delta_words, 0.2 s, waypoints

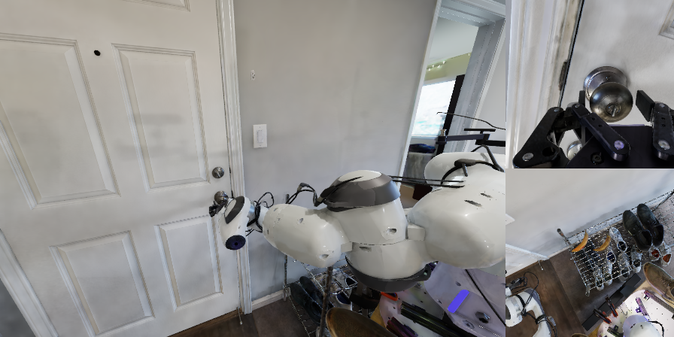R -185 382 766, -33 -1 95, -91 26 -31, 68. Camera 516, -1 27 96, 100 4 0

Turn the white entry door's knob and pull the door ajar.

R right 3 down 1 away 1 tipnear 1 cw 1 open 1
